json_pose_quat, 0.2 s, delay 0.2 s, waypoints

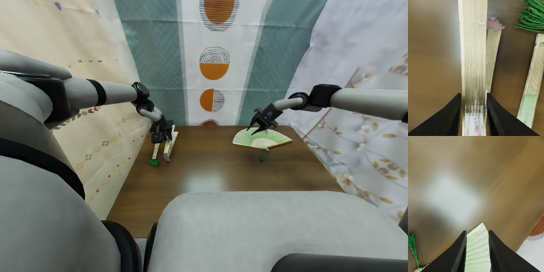R 433 -154 184, -3 49 -87, 68 65 34, 24. L 470 243 95, -5 -13 -99, -7 99 -13, 27. Base. Camera 63 58 533, 70 0 -72, -1 -100 0
{"right": {"position": [0.433, -0.154, 0.184], "rotation": [0.108, -0.351, -0.901, -0.230], "gripper": 0.024}, "left": {"position": [0.470, 0.243, 0.095], "rotation": [0.027, 0.034, -0.997, 0.066], "gripper": 0.027}, "base": [0.000, 0.000, 0.000]}

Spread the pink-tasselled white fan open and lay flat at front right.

{"right": {"position": [0.423, -0.114, 0.214], "rotation": [0.122, -0.276, -0.909, -0.287]}, "left": {"position": [0.450, 0.203, 0.125], "rotation": [0.064, 0.042, -0.987, 0.140], "gripper": 0.000}, "base": [0.000, 0.000, -0.001]}
